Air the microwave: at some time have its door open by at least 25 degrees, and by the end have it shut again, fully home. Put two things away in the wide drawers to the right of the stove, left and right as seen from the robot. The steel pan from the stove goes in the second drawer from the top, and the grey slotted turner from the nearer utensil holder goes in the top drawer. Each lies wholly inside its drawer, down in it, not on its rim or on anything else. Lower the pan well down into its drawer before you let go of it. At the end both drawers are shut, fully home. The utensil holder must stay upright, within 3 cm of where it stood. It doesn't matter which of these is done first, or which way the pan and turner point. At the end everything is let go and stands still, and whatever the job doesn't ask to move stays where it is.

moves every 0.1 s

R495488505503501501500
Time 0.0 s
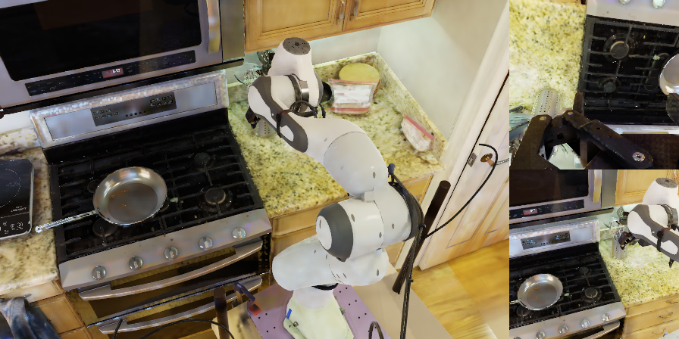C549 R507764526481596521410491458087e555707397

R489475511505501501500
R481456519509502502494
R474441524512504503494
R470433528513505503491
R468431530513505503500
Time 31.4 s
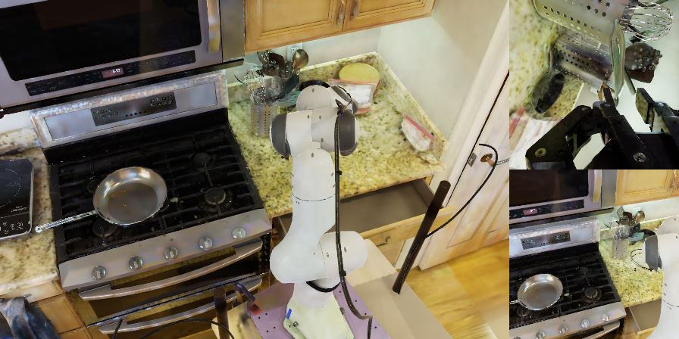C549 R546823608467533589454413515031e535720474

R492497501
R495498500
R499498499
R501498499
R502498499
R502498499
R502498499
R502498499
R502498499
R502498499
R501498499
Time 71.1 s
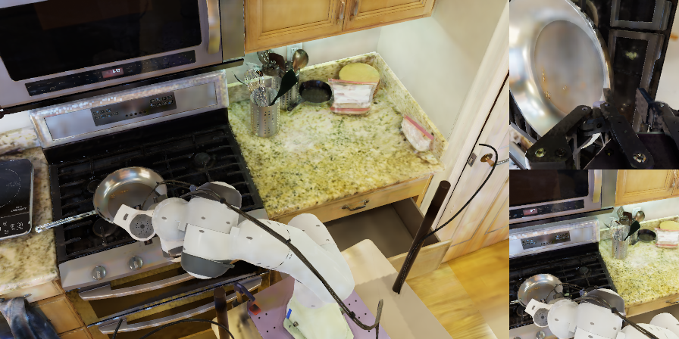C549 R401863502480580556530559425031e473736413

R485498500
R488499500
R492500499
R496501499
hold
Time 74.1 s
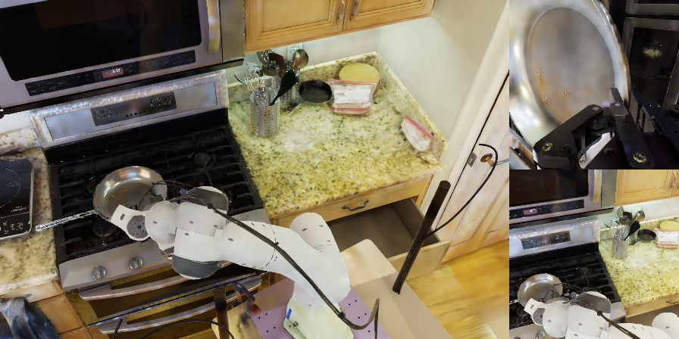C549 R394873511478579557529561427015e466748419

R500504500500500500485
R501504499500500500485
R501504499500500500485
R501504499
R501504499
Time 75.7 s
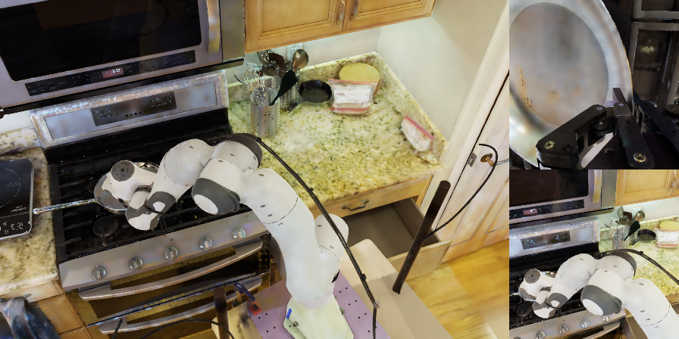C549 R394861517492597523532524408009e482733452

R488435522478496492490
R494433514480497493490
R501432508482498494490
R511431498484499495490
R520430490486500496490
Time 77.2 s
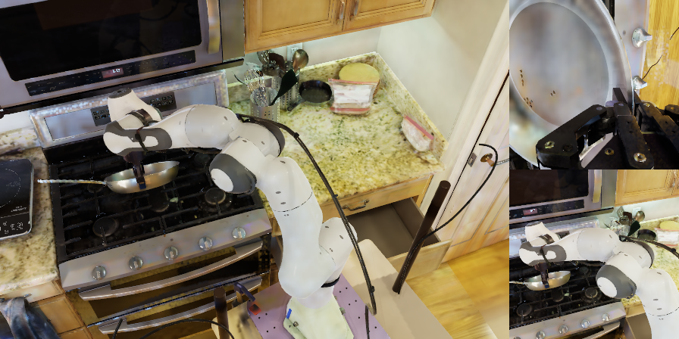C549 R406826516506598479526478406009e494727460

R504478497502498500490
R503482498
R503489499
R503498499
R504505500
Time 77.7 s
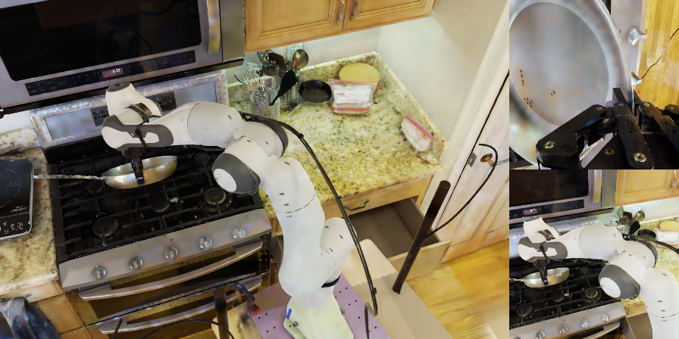C549 R405819515505598480528479406009e496724458

R504508501
R503507502
R500504503
R498501504
R496500503
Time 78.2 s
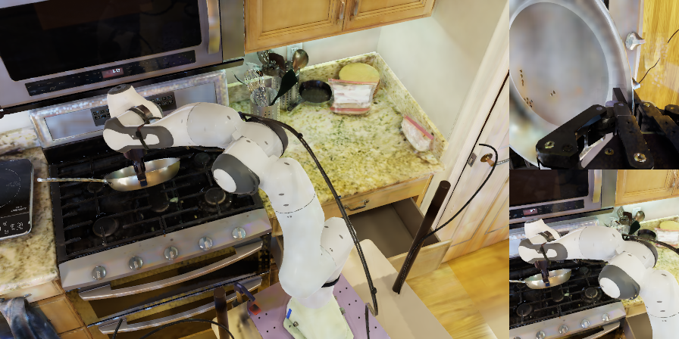C549 R407821514507598479527478406009e496724458

R496500503
R496500503
R497500502
R498500502
hold
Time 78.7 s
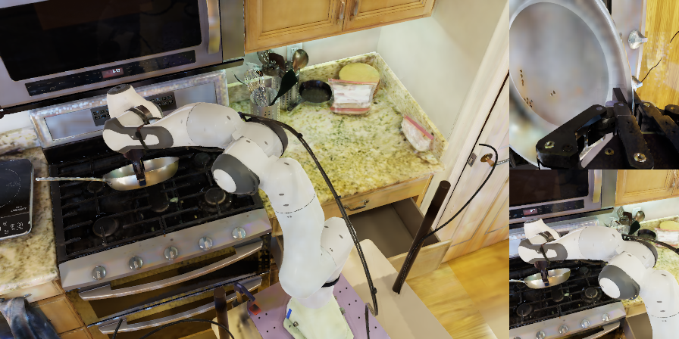C549 R407821515506598480528480406009e496724458

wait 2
R515499500498500499490
R530498499497500499490
R555497496494500498490
R577495491491501498490
R592491486488502498490
R598488481486502498490
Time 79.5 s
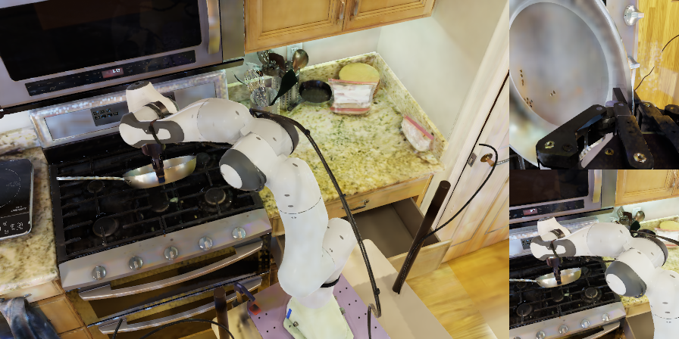C549 R425821519509597476527474407009e503719457

R599486477486502499490
R596487473486502499490
R593487471486502500490
R591488470486502500490
R589488471486502500490
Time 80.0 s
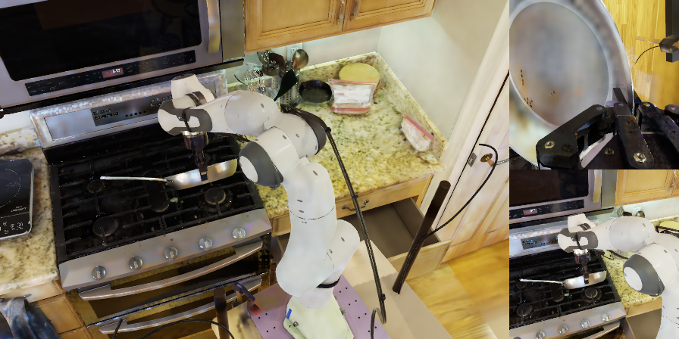C549 R457819518513593465525463411009e515711452

R588488472486502500490
R588487473486502500490
R588487474487501500490
R588487475487501499490
R588487476487500499490
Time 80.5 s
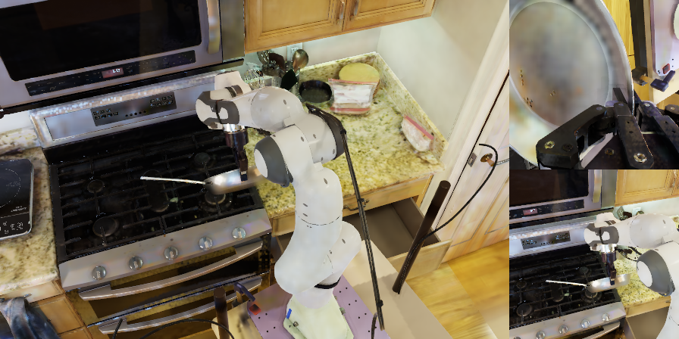C549 R493818516514586452521450416009e525707449

R587486476487500499490
R586486476487501499490
R586486476486501499491
R585485476486501499491
R584487477487501500492
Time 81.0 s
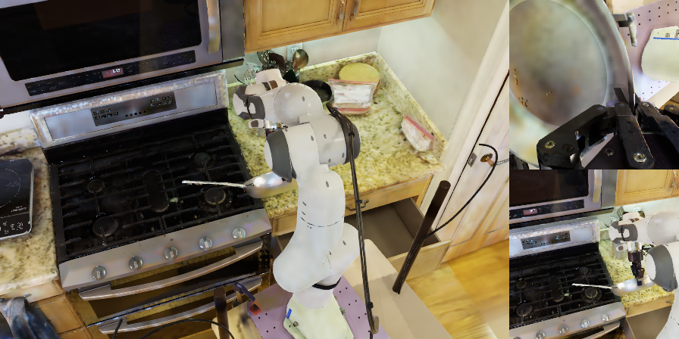C549 R527816514517580442519439423008e531706449

R583490477487501500492
R582496478489501501492
R581501478489501501492
R580509479491502502492
R578515481493502503492e518505514
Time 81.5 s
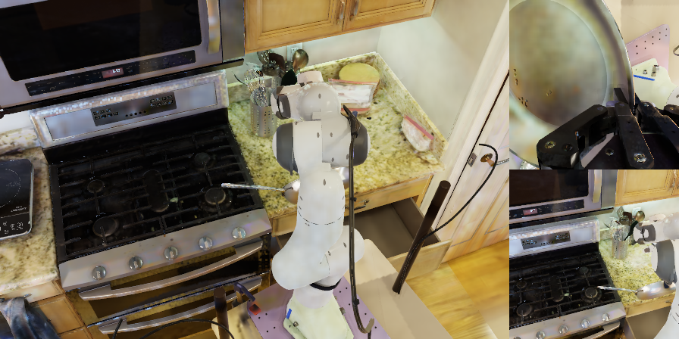C549 R556816511517575436517434427008e536707451

R577524483496502504492e519506515
R575531484499502505492
R572537484501502506492
R568541484503502507492
R565546484504502508492
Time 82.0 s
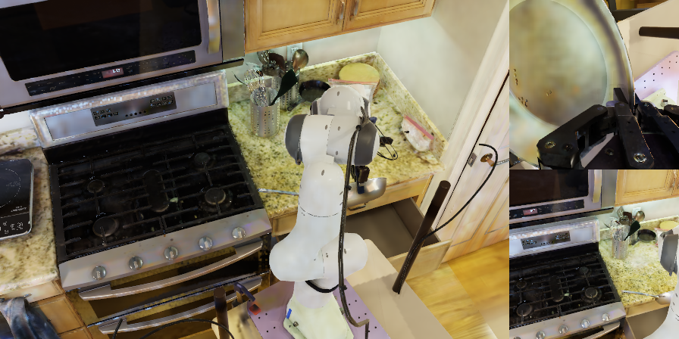C549 R589830509511579439517438423008e544710458

R563549484506502508492
R561551483506503509492
R558553484507504510492
R551549485507504510492
R545544488506504509492
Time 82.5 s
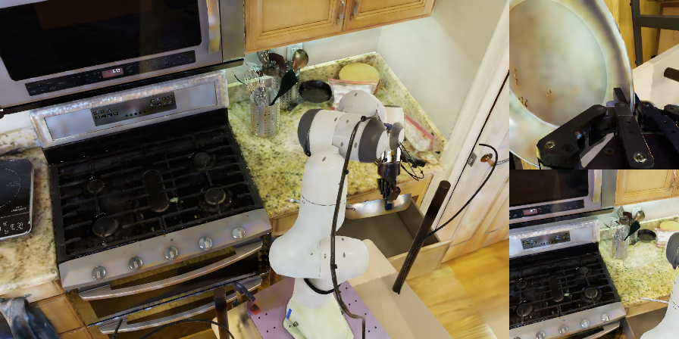C549 R614848505505586448519449416008e551716467

R534534492504503508492
R525526496503503508492
R512516498502502507492
R502508499501502506492
R495503499500501505492
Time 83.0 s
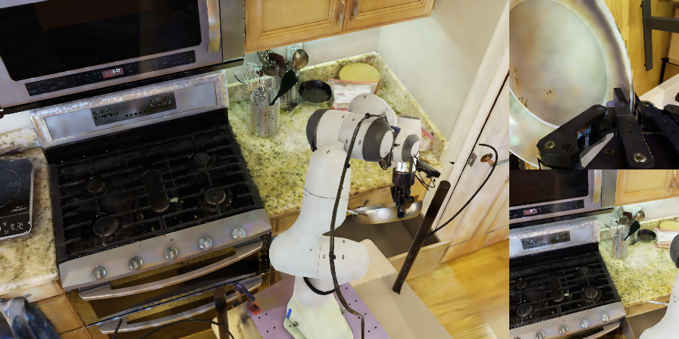C549 R625856505502588452519452414008e557721473

R492501498500501505492
R491501497500502506492
R491501496500502506492
R492501495499502505492
R494500494498501504492
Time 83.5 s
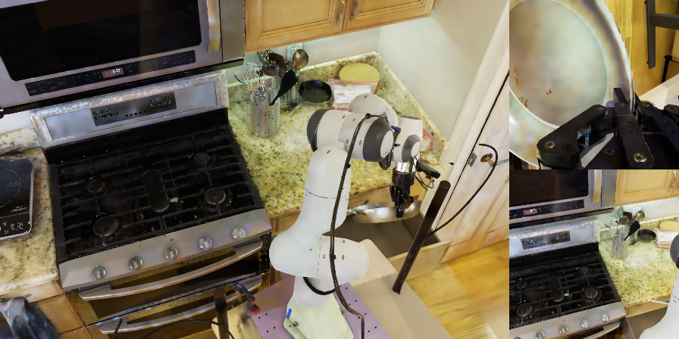C549 R624857505499588453520454414008e557721473

R495499495498501503492
R497499498
hold
hold
hold
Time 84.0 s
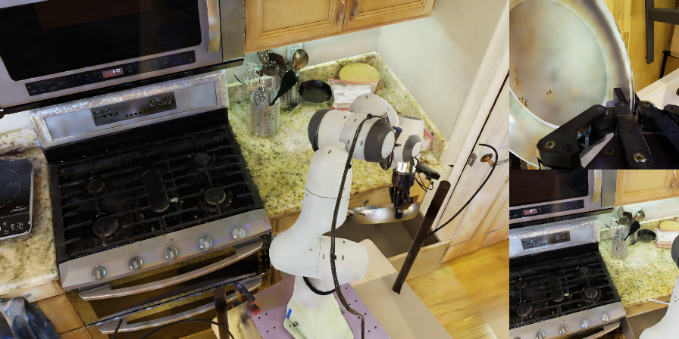C549 R623856504497587452521453414008e558722473

hold
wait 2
R502515500
R503530502499499501492
R505550504498499501492
R509565506498498501492
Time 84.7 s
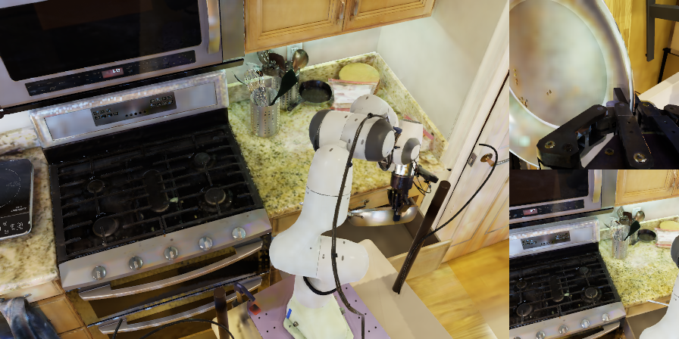C549 R622863504495587450521452415008e560726476

R512575508498497501492
R514578508497497501492
R515578508497497501492
R515577509498497501492
R514574510500497501492
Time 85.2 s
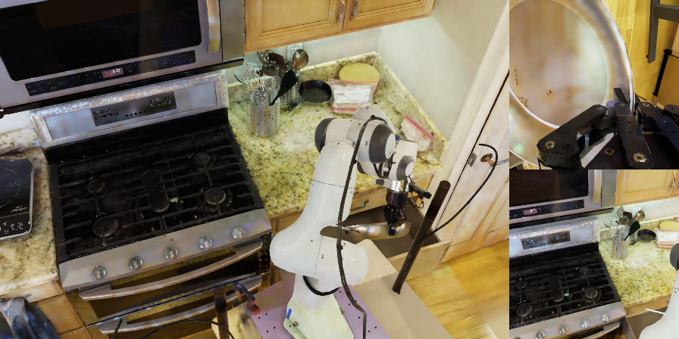C549 R624889506493584447525450417008e566744489

R513572511501497502492
R510568512504498502492
R508565513507499502492
R505563513510499502492
R503561513512500502492
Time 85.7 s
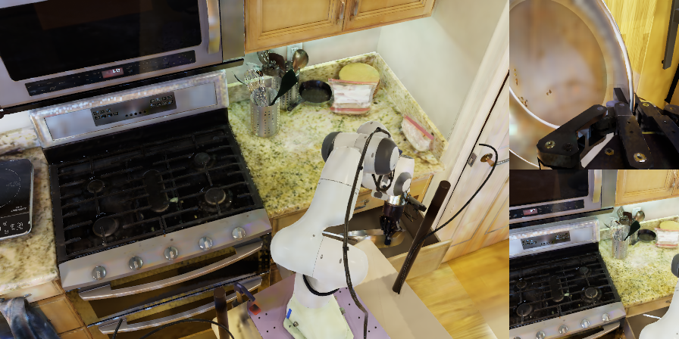C549 R625910511491587451527454415008e573761493

R502560513513500502492e527536494
R501559513513500502492e528537492
R500560513513501503492
R499560513513500502492
R497560514514500501492
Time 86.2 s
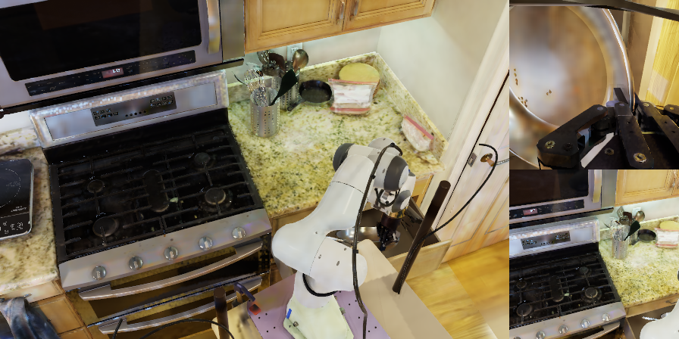C549 R625932517486593466527471408008e583775491

R495560517516501500492
R491558520517501499492e521541485
R489555522518502498492e521540483
R488553523519502497492
R488551524519502497492
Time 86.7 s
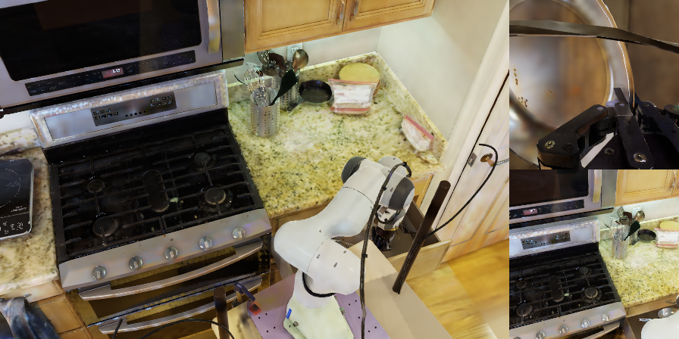C549 R623950525486598487524491403008e590789486

R488549523519501496492
R487547523518501496492
R487541519516501496492e511543479
R487535516513501497492e509539479
R488529514511501497492
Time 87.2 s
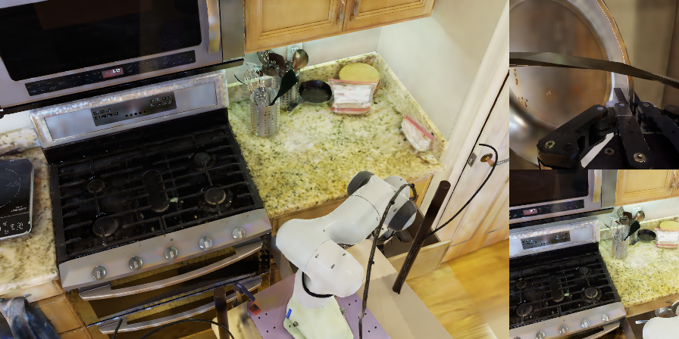C549 R621963532488599505524508403008e594801480

R489525513510503497492
R489519511508503497492
R487514509506502498492
R485510507504501499540
R485508504503500499540
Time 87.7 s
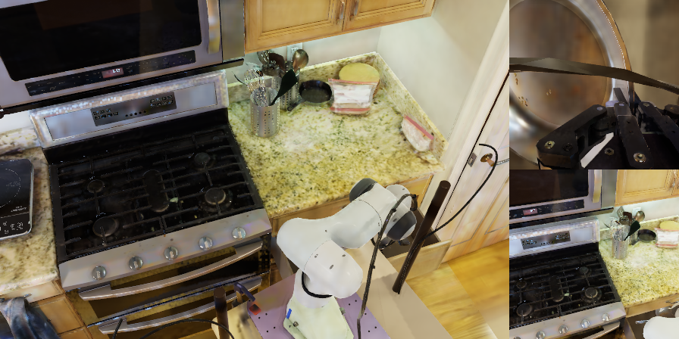C549 R622966534490599511522513403013e595807477

R485508503502500499540
R483509499502500499535
R483511495500500499526
R486512491500500499517
R490509491499501499508
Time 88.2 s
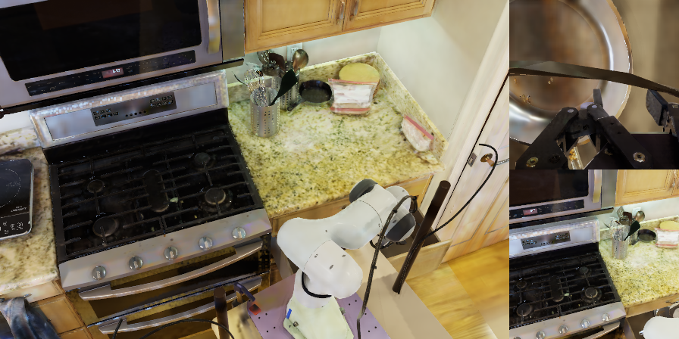C549 R619967536490599514523516404052e595808477

R496505494
R500501497
R503498499
R503497500
R503497500
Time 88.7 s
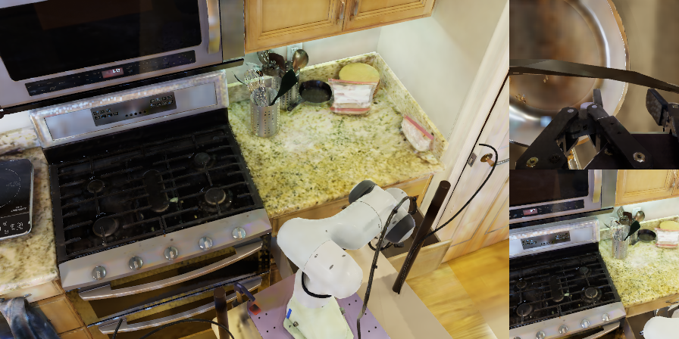C549 R617969535490599514521516404052e595809476

R503497500
R502498499
R501498499
hold
hold
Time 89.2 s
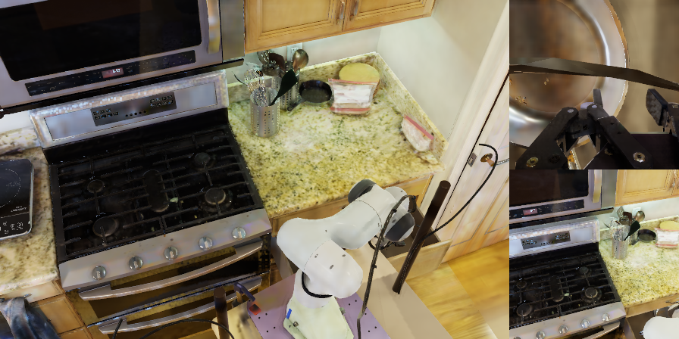C549 R618968535492599513522515404052e594809477

R498500498
R498500498
R498500498
hold
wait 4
R507491498497504498500
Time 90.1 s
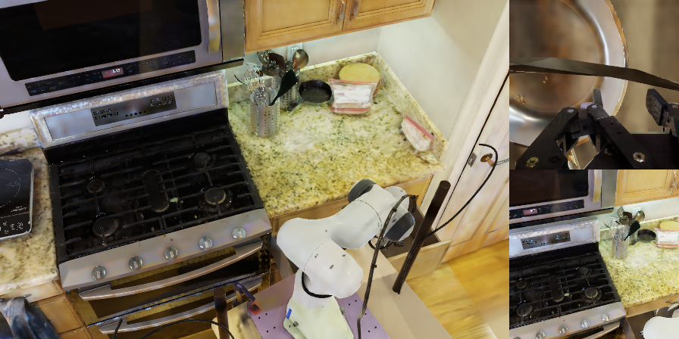C549 R618968534492599513522514403052e594807478

R514482496495508496500
R523469494491513492500
R528458494488516489500
R527452493486519489500
R523450491486520490500
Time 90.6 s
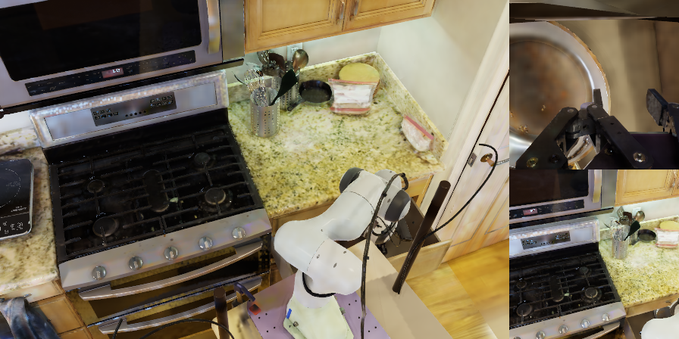C549 R629957532504600501505501400052e588798486

R514454485486522493485
R507459478486523497485
R500464472486524500474
R497467471486524502484
R495468472486524503474
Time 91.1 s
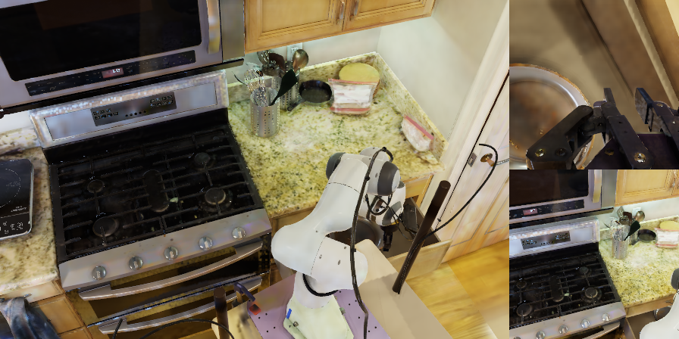C549 R634941525506598480475482405026e579784494

R494469474487523503481
R496472473488523503479e500480499
R499476471490524504489e505483496
R508484462492525504489
R517491454495526504500
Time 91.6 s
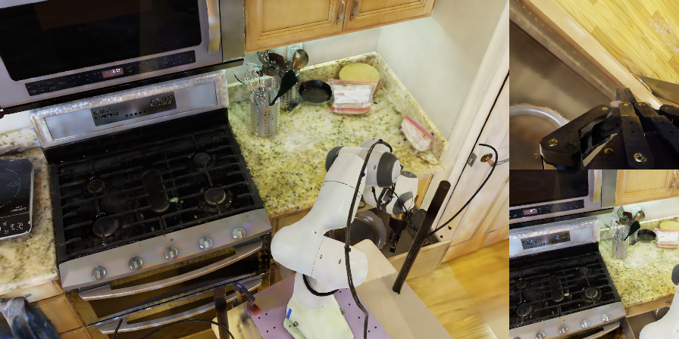C549 R637930512496593464447467422000e578777493

R524501449498526504500
R527509447499526505500
R520527462501519505500
R512543480502512504500
R504552499503506502500
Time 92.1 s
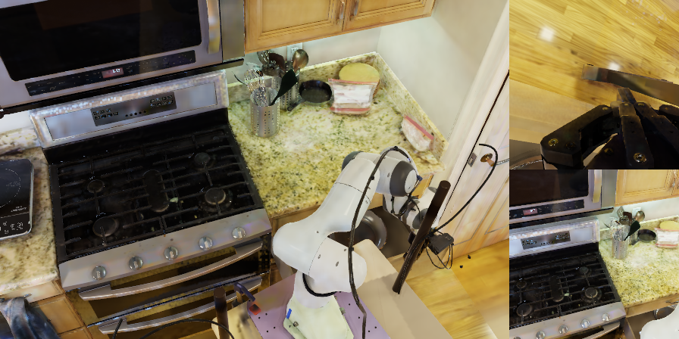C549 R647931492484591463429463440000e588778487

R497556511503502502500
R495547516503500502500
R497535517504499502500
R500525516504500502500
R501518515504500502500
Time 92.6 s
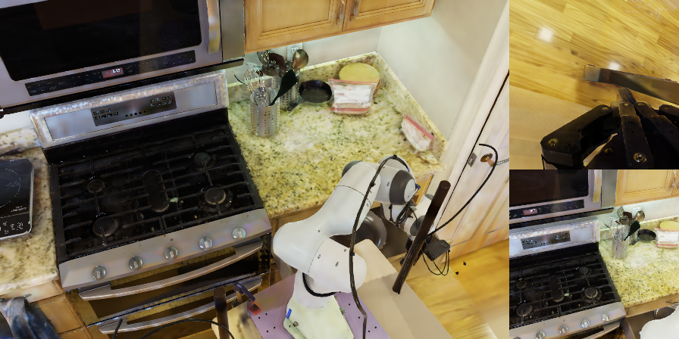C549 R646940493484591462428462441000e589787487

R500515513504500502500
R499515512504500502500
R499515510504500502500
R501511509503499501500
R503506508
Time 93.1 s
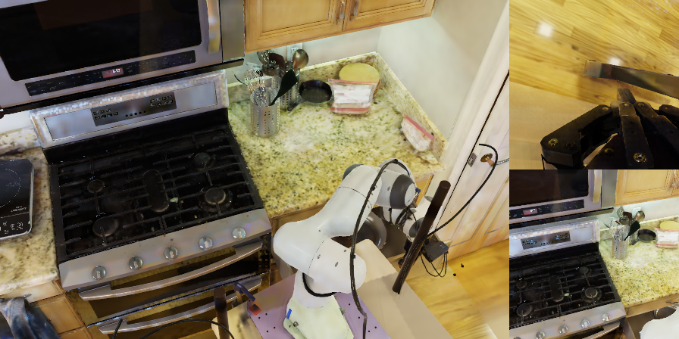C549 R645944495482591464428463442000e590790486

R504501506
R503498505
R501497502
R499497500
R498498498
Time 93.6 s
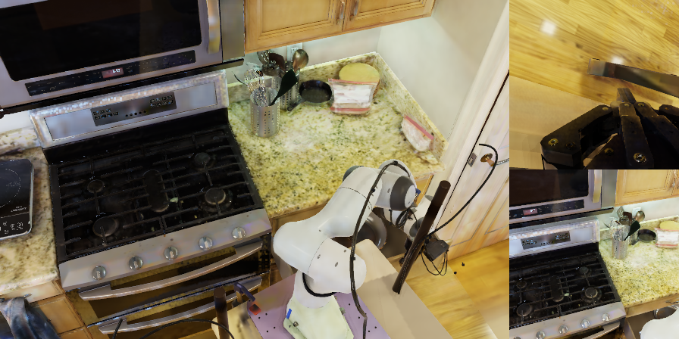C549 R646944496482592465429464440000e590791485

R498498498
R498498498
R498498498
R499498498
R499498498
R499498498
R499498498
R497498503
R496498508
R495498513
R494498518
R493498523501503500500
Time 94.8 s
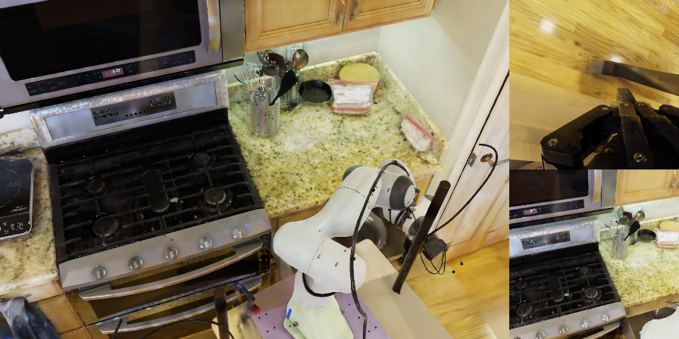C549 R644944498481592465430463439000e590791486

R493498528502506500500
R491498537504512501500
R488499549507518502500
R484500563510522502500
R481501573512525503500
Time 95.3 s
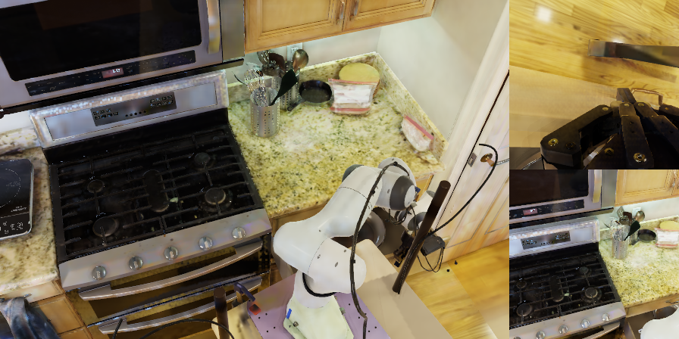C549 R640943507474593473422463449000e590791485

R480501580513527503500
R480500582514528504500
R481500579514528505500e509513490
R482501578514528506500
R484501576514528506500
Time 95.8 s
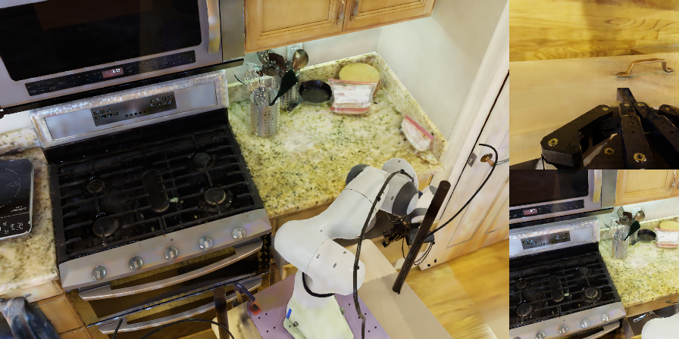C549 R632941528463593494413464467000e592791484

R486503575515528506500
R488505570514526506500
R489506566513525506500
R492507556510521504500
R495508548508518503500
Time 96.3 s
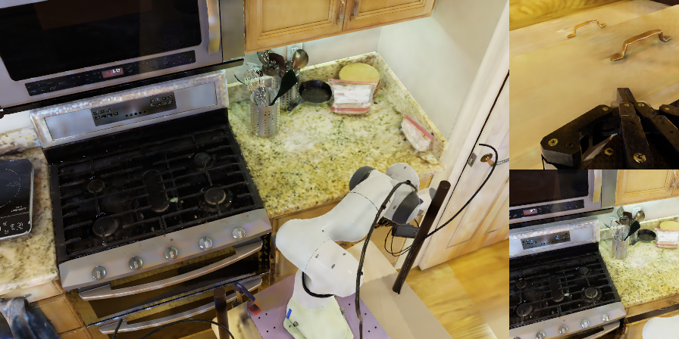C549 R625939550456587521411458485000e595795481

R499509536504514501500
R502510527502510500500
R503511521500507499500
R503512519500506498500
R502512519499505498500
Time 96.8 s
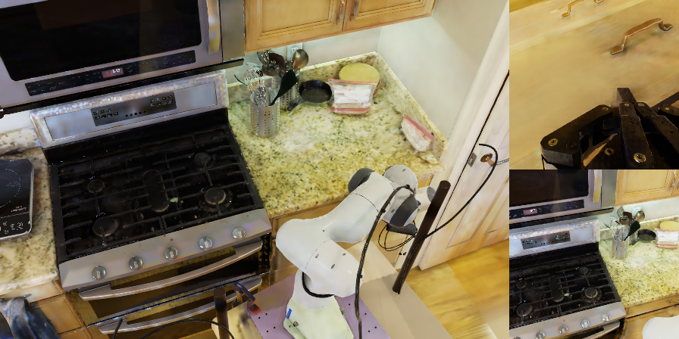C549 R623939559455585529411456491000e594798481

R500512520499504498500
R499512522499504498500
R497512523499503498500
R497512519498503498500
R498512515498503499500
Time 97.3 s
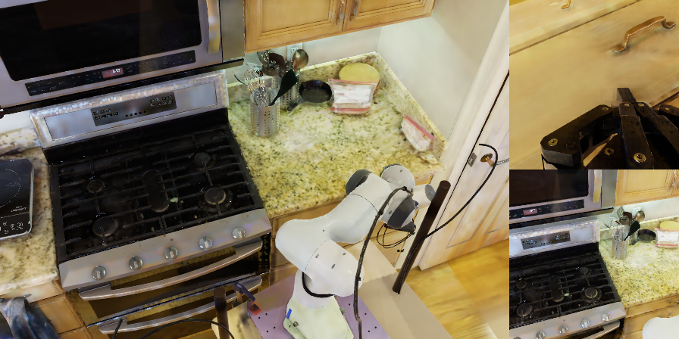C549 R622939563456585530410456492000e593800482

R499512511498503499500
R500512508498503499500
R500512508498502499500
R500512508498502498500
R500512508498502498500
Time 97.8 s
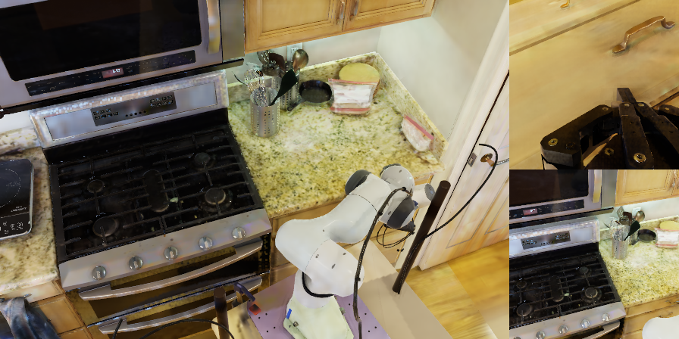C549 R622939563456584530411456492000e593800482

R500512508498502498500
R500512508498502498500
R500512508498502498500
R500512508498502498500
R500512508498502498500
R500512508498502498500
R503510497498502498500
R507509485498502498500
R507509472498502498528
R508510460498502498528
R504508459499502498540
R501505464499501499540
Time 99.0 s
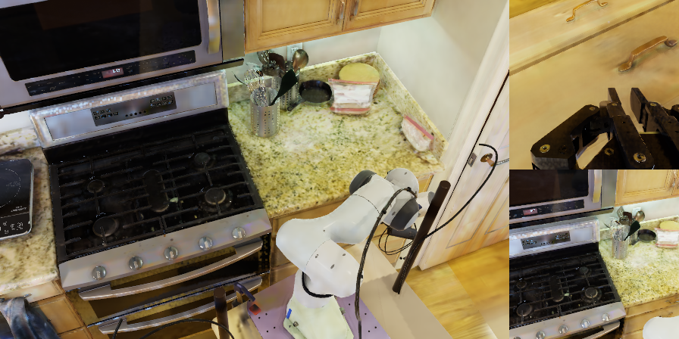C549 R625941554456585530410456494024e595799480

R498501476499501499532
R497500487498501498524
R497499493498501498515
R497500496498501498505
R498502496
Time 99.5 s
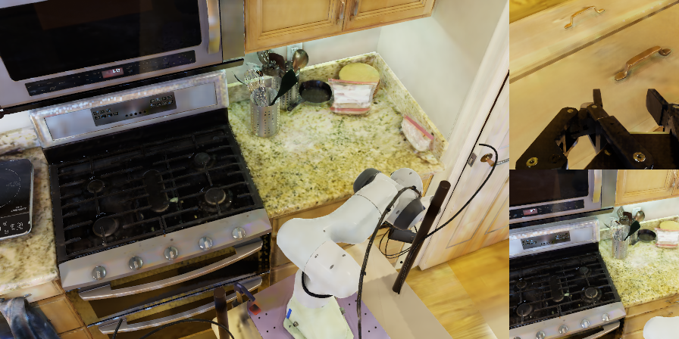C549 R624941551455584531411455494052e597796479

R499503495498501497500
R499503496
R499502497
hold
hold
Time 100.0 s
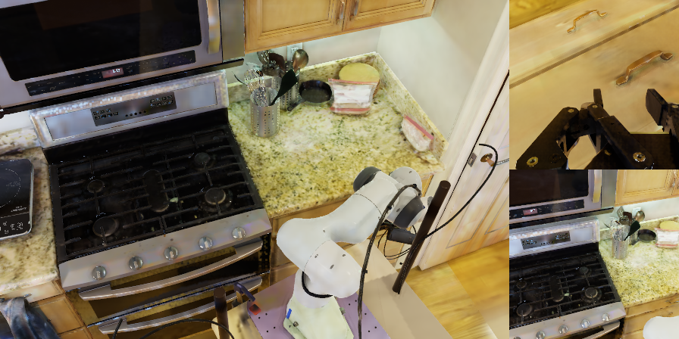C549 R624942550458586530410457495052e597794479

hold
hold
hold
hold
hold
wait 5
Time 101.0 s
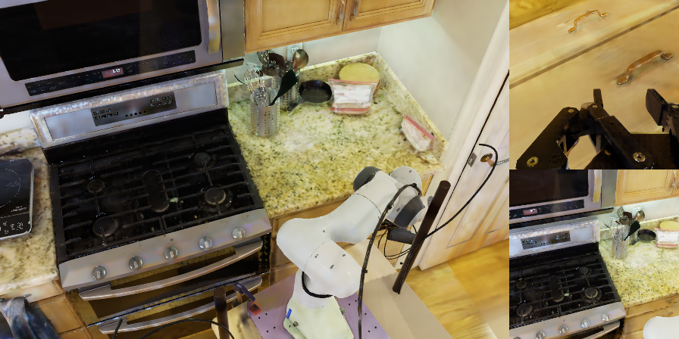C549 R624941550458586530410457495052e597794479

hold
hold
hold
hold
hold
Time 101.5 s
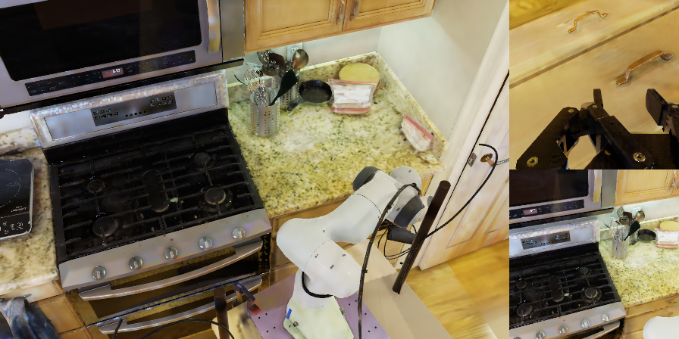C549 R624941550458586529410457495052e597794479

hold
hold
hold
hold
hold
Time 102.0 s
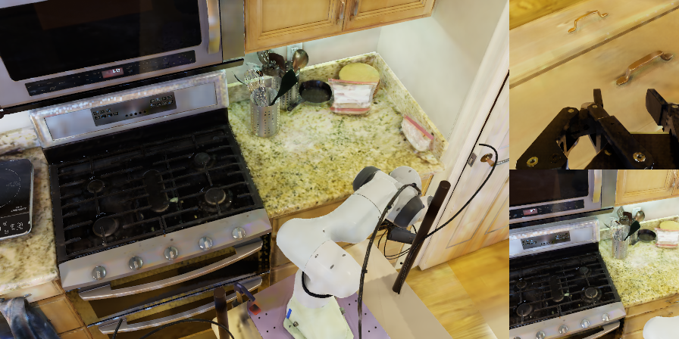C549 R624941550458586529410457495052e597794479

done
